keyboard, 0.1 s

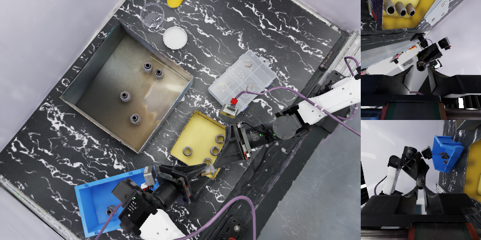R 100 815 -2, -96 0 -29, -1 100 2, 18. L 59 812 -31, 62 55 56, -24 -54 81, 44. Camera 1027, 0 99 14, 100 0 0

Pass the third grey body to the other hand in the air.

R> d11 f3 w2 i3 q1 j1 x18 L> a7 r1 s4 i1 e1 j3 z3
